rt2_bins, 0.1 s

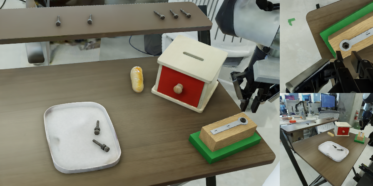R 558 -251 96, 2 0 -100, 15 99 0, 24. Camera -97 213 690, 74 -22 -63, -17 -98 15

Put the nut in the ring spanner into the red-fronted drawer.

0 128 128 128 128 129 128 189
